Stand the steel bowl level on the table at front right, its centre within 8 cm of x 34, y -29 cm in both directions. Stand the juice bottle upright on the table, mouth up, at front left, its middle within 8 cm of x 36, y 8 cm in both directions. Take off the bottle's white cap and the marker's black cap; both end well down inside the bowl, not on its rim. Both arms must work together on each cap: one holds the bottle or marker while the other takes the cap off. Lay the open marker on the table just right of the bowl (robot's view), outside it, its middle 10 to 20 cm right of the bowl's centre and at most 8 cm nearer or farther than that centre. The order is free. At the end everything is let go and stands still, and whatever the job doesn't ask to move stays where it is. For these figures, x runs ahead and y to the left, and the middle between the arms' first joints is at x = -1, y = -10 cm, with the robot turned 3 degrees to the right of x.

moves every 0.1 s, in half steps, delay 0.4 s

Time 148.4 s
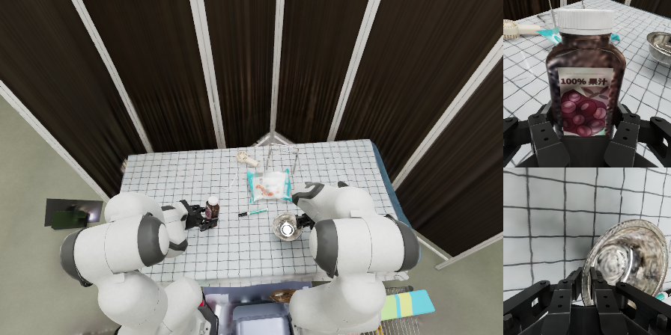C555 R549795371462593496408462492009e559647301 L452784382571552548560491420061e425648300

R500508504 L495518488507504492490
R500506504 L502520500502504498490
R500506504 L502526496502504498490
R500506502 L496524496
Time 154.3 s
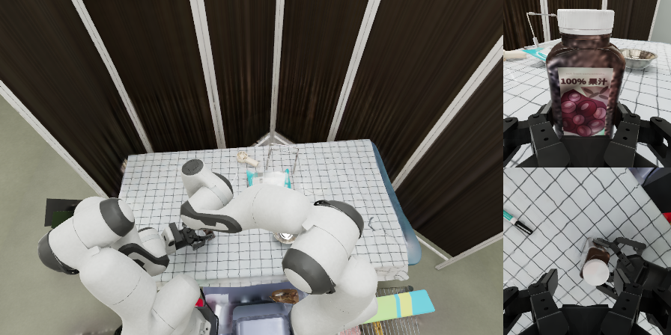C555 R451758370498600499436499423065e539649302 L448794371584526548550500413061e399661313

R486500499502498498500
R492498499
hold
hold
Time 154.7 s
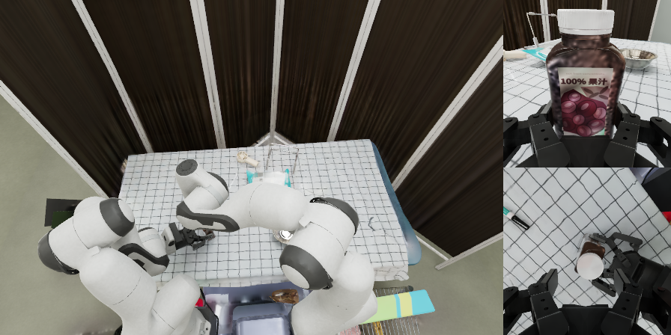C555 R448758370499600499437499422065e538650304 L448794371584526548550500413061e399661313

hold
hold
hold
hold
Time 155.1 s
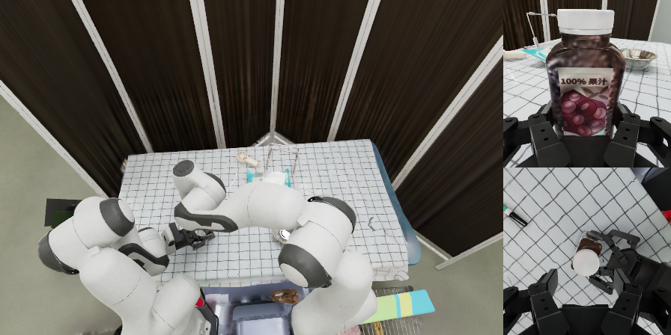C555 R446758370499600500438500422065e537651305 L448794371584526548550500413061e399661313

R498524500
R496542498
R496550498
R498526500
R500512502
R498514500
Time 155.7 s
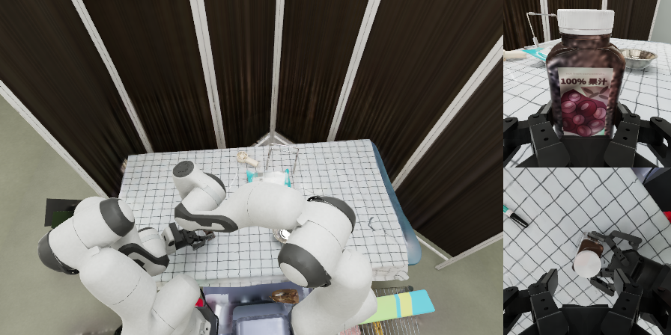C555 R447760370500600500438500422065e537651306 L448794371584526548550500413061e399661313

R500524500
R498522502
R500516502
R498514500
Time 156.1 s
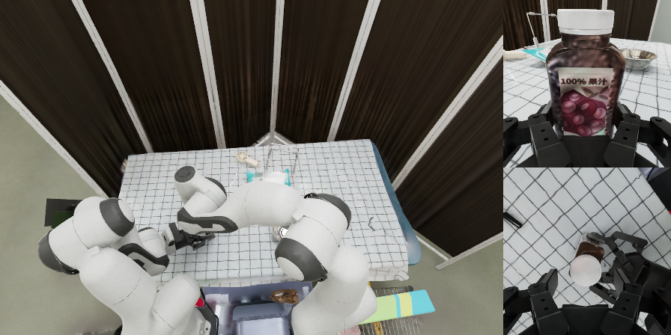C555 R446766369500600500438500422065e535653308 L448794371584526548550500413061e399661313

R498516498
R498514500
R500506500500500500460
R500500500500500500460
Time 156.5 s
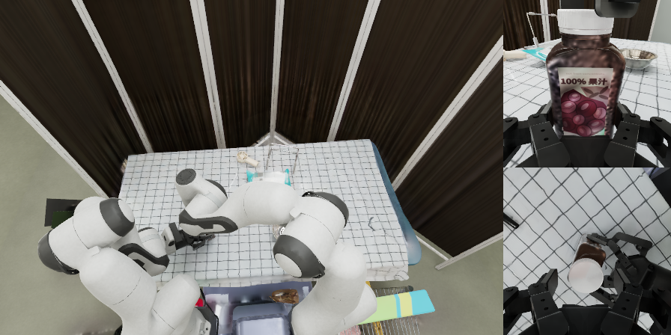C555 R446770370500600500438500422065e535654310 L448794371584526548550500413061e399661313

R500500500500500500460
R500500500500500500460
R500500500500500500460
R500500500500500500463
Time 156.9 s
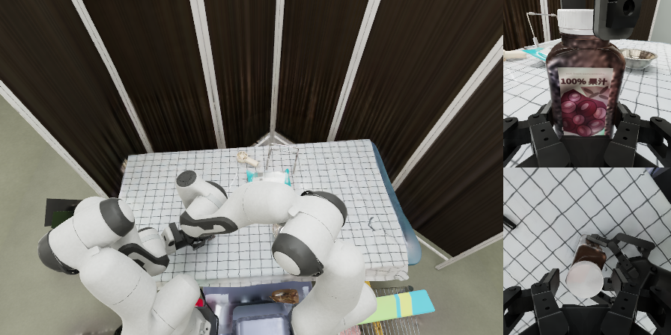C555 R446772369500600500438500422057e534654311 L448794371584526548550500413061e399661313

R500500500500500500463
R500500500500500500463
hold
hold
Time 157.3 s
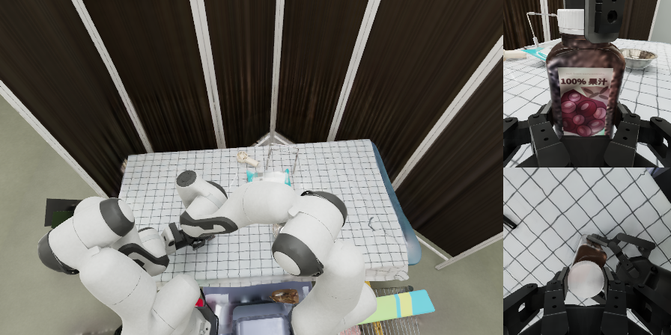C555 R446772370500600500438500422038e534654311 L448794371584526548550500413061e399661313

R500500500500466500490
R500500500500432500490
R500500498498408502490
R500500500498396502490
R500498498498390500490
R500498498500390500490
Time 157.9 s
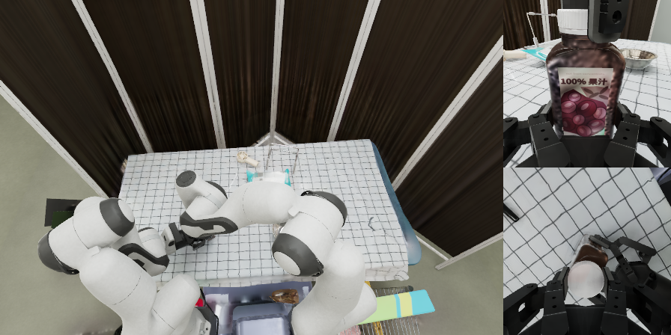C555 R446772370500600501452501412038e534654311 L448794371584526548550500413061e399661313

R498498498500390500490
R498498498498390502490
R498498498498390500490
R500498498498388500490
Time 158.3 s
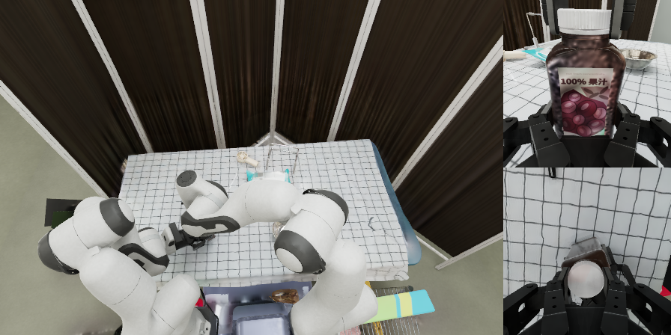C555 R446772370500600500527500404038e536654313 L448794371584526548549500413061e399661313

R500498498498390500490
R500502498498390500490
R500502496498388500490
R502500496498390500490
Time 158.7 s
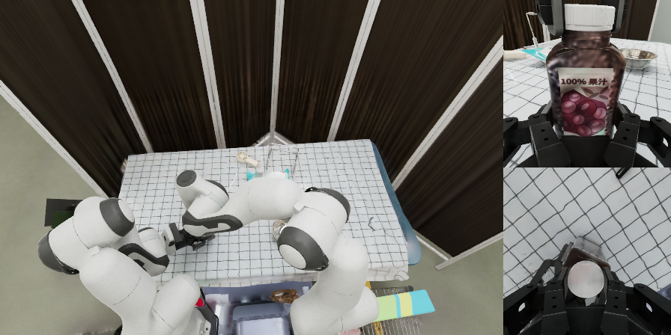C555 R446771370500600501589500454038e537655315 L448794371584526548549500413061e399661313

R502490496498438500490
R502480496498484500490
R502482496
R502490496
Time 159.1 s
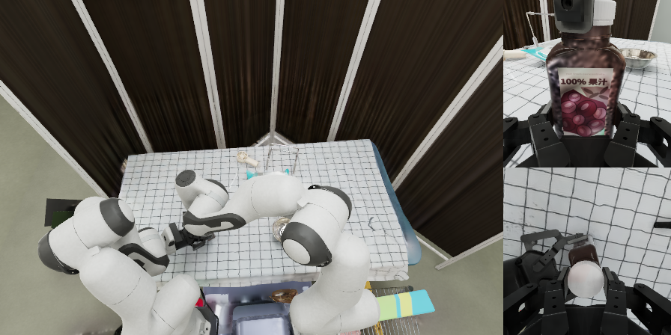C555 R446771370500600501594500534038e539655317 L448794371584526548549500413061e399661313

L502502496
L502502494
L502502496
hold
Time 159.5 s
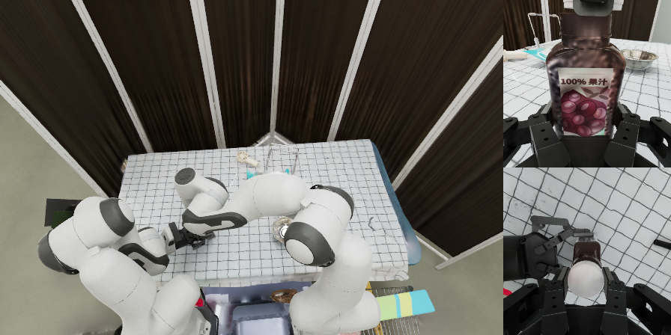C555 R446768369500600500587500549038e540655316 L448794371584526548550500413061e399661313

hold
hold
hold
R514476499
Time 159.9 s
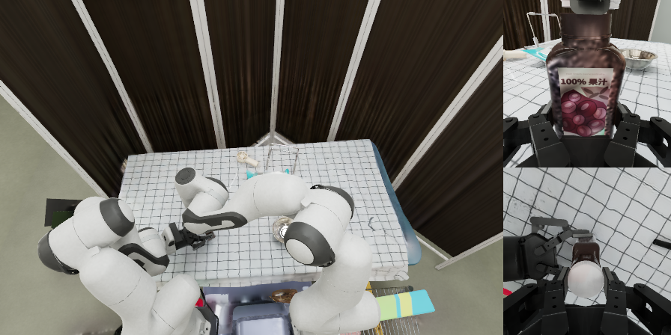C555 R446768370500600500587500549038e541655316 L448794371584526548550500413061e399661313

R528452500
R556458502 L500500500500500500525
R568486498500502498490 L500500500500500500525
R574510497 L500500500500500500525
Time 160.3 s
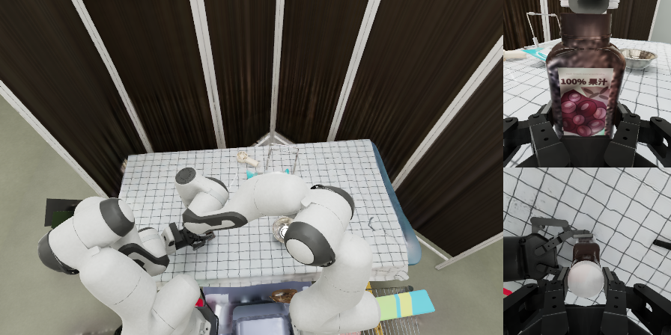C555 R446767370500600500587500549038e541654315 L448794371584526548550500413061e399661313

R570514503500512502490 L500500500500500500519
R568510500500520502490 L498502500500500502510
R560516498500520500490
R562520500500522500490
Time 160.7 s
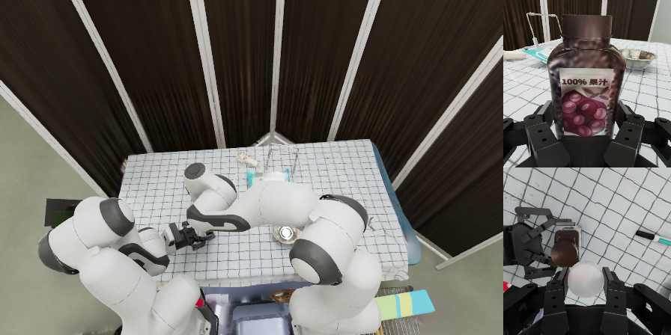C555 R457762370501600500588500548038e543649304 L448794371584526548550500413071e399661313

R564522502502528500490 L502500500
R552518501502522500490
R550520501502522500490 L479488489
R554520502500526500490 L457476477
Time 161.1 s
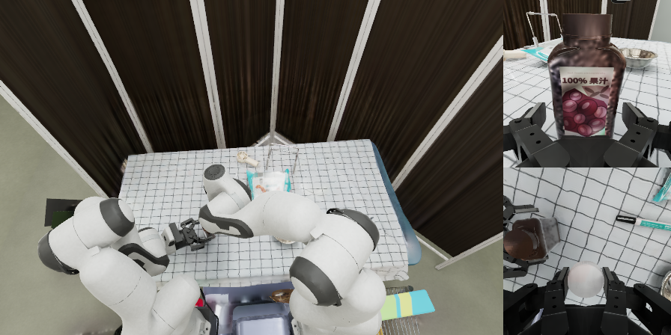C555 R471765370500600499593500536038e544647295 L448794371584526548549500413085e399661313

R556518504500522500490 L456474473
R554518502502522500490 L466464476498506506500
R552518499502526500490 L473456478495514516500
R554518502502522500490 L473452486493512518500
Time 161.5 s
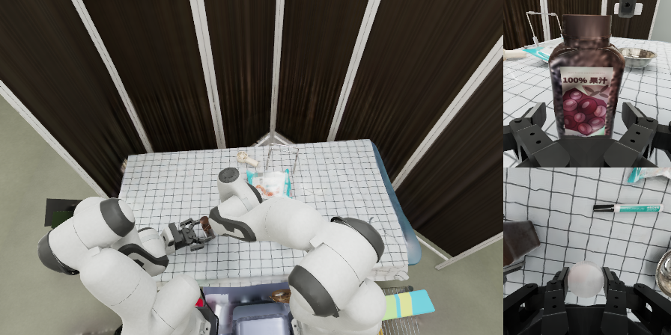C555 R482770370500600499598500519038e543646289 L446793370584527548550500413085e400660311

R554520502500522502490 L487456489493512520500
R554518504500526502490 L503468490493518520500
R552516501500522498490 L502472498493516520500
R552518503502522498490 L498462500493514520500
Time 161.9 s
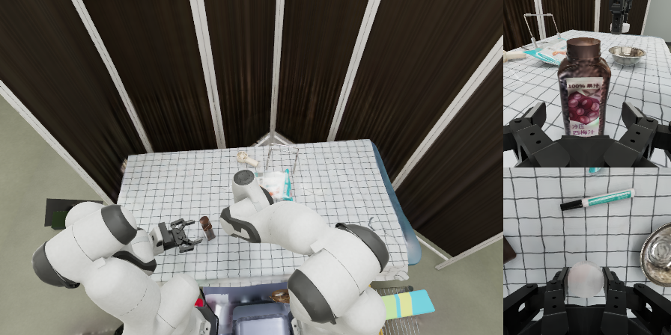C555 R494774371500600500600500501038e543646286 L438785365584533543545502411085e407653303

R554520502502528500490 L498466494493516522500
R554518504502522500490 L500470496493514520500
R554520502500522500490 L500464500493512522500
R552518503500526500490 L500466496491516521500
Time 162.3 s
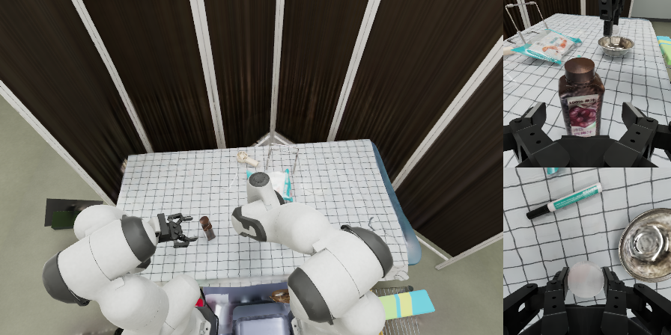C555 R505778371500600499599500484038e544645286 L437777365582546533535504406085e423647293

R552520503500522500490 L498468498493514520500
R554522504502522500490 L504464500493514520460
R552522503502526500490 L506470496493516522460
R552520503500522500490 L508468499493514522463
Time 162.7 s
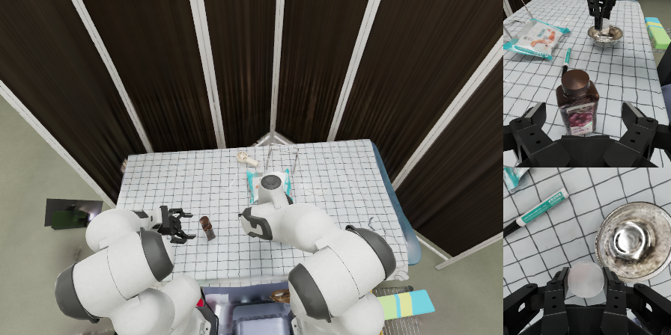C555 R516782371500600499594500466038e545645286 L437770364577559522525504403085e434644284

R546534503500516500490 L532476504495508518472
R534542504500512500490 L546492501495504514481
R532546502502510500490 L552494503497504514490
R528534504500508500490 L538492504499502512500
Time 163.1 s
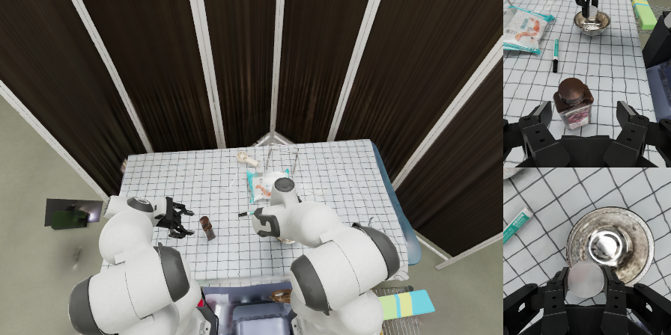C555 R528787372500600500586500450038e547645289 L438763364569572511513502401069e443645276

R516524505 L526498502499500508500
R508522503 L522504501498500506500
R504522504 L522504501
R508518505 L518502503
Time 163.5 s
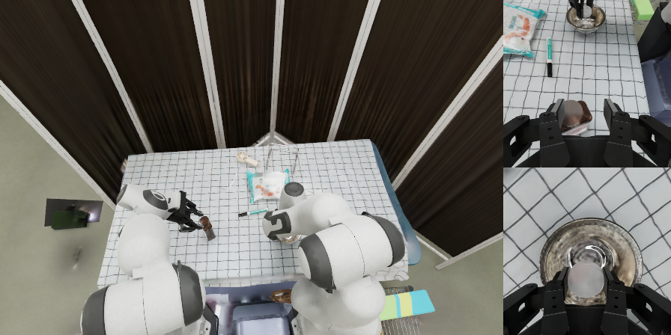C555 R535795371499600499582500443038e552646297 L446760364563578506509500400045e450646270

R506512504 L514500503502498502500
R504510502 L514502503
R504512502 L516502501500500504500
R504514502 L516502501
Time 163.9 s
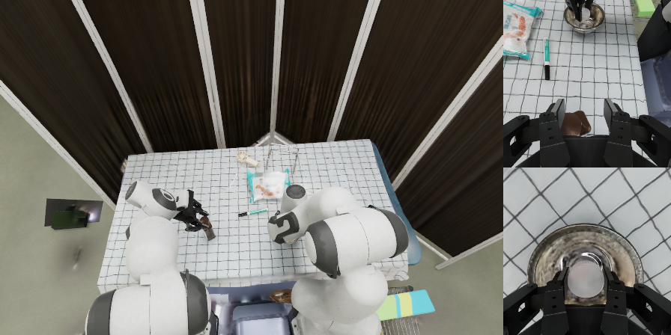C555 R537800372500600499581500441038e556648304 L451760365559580505508500400045e453647267

R502510504 L510502503
R500504504 L504502502
hold
hold
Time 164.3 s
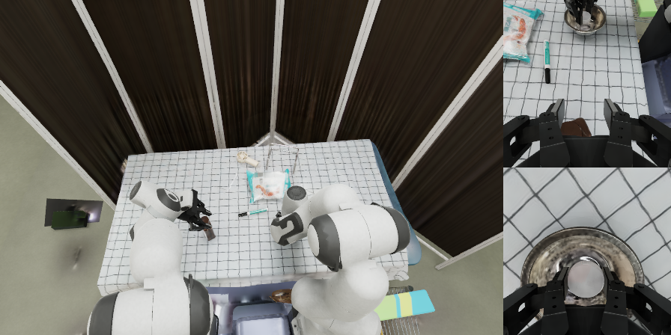C555 R538802372500600499581500441038e558649307 L455760365558581505509500400045e454647265

hold
hold
hold
hold
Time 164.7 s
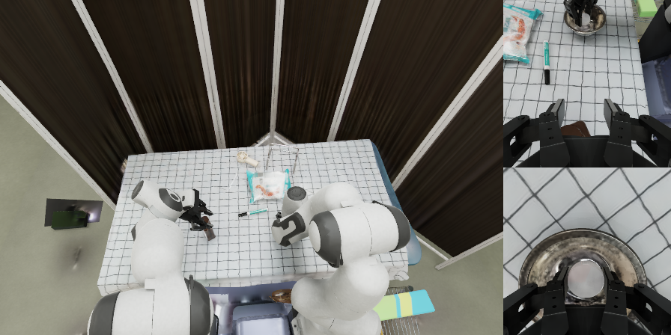C555 R538803372499600499581500441038e559650309 L455760365558581505509500400045e454647265

hold
hold
R502500500500500500514
R502500500500500500512
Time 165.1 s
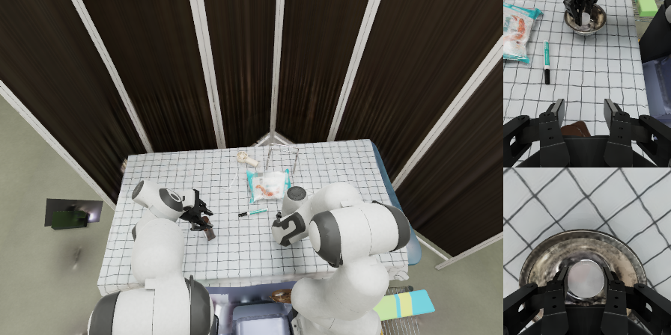C555 R538803372500600499581500441038e559650309 L455760365558582505509500400045e454647265

R500500500500500500512
R500500500500500500506
R500468500
R500438500
R481426515500514500494
